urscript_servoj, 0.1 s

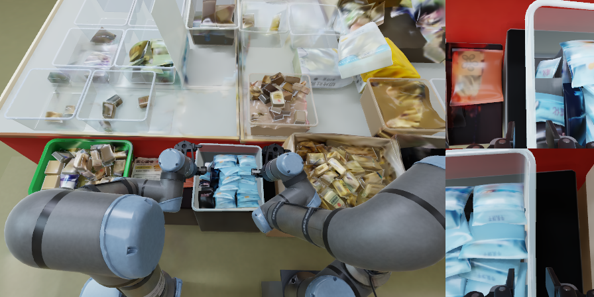R joints -56 -105 -142 -7 88 34, 445 -180 23, 26 13 -96, 0 -99 -14, 35. L joints -94 -105 -138 -11 83 -6, 446 110 30, 26 -14 -95, 0 -99 14, 36. Camera 37 -8 999, 48 0 -88, 2 -100 1
servoj([-0.9797, -1.8251, -2.4712, -0.1214, 1.5368, 0.5981]) # right
rq_move(152) # right
servoj([-1.6393, -1.8355, -2.4067, -0.1943, 1.4542, -0.1084]) # left
rq_move(151) # left

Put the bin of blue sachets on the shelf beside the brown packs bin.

servoj([-0.9802, -1.8454, -2.4735, -0.0993, 1.5376, 0.5978]) # right
rq_move(151) # right
servoj([-1.6393, -1.8565, -2.4083, -0.1745, 1.4543, -0.1085]) # left
